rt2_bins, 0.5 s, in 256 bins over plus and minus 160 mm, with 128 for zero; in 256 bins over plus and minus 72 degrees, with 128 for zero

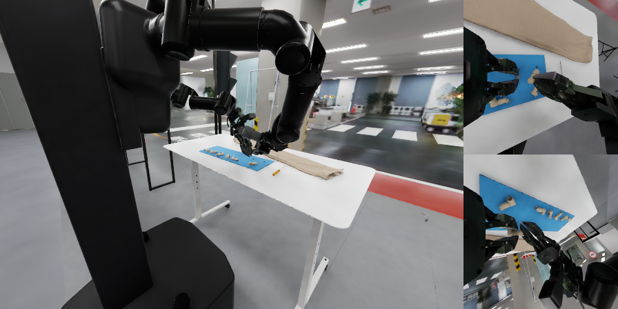R 431 -163 83, 49 76 -42, 60 4 80, 15. L 440 -115 35, -5 -50 -86, -100 8 0, 12. Camera -281 -703 361, 66 67 -33, 71 -70 0

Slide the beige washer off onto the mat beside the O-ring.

0 128 128 128 128 128 128 255 127 128 121 128 128 128 230
